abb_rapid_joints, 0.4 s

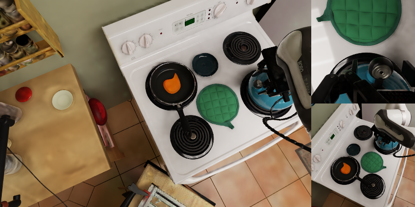R joints -2 23 10 -87 6 104 52, 640 108 142, -13 15 -98, 74 67 0, 70. Camera 217 317 791, 22 14 -97, 52 -85 0
MoveAbsJ [-2.4,22.6,10.3,-86.9,5.6,104.0,52.4], vmax, fine, tool0;
g_MoveTo 70.1;

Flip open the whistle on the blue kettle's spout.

MoveAbsJ [-2.3,22.4,10.3,-86.9,5.4,103.8,53.1], vmax, fine, tool0;
g_MoveTo 69.7;
